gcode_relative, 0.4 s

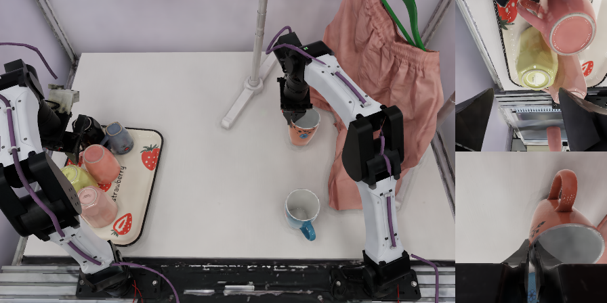R 416 -125 103, 21 1 -98, 0 -100 -1, 6. L 268 453 166, 10 4 -99, -14 -99 -6, 83. Camera -170 17 948, 50 3 -87, 1 -100 -3

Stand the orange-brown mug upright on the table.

T1 G91 G1 X-0.9 Y0.2 Z-0.2 A0.0 B-0.1 C0.1 S0.0
T2 G91 G1 X1.9 Y-1.4 Z-1.2 A0.0 B-0.2 C-0.2 S82.8
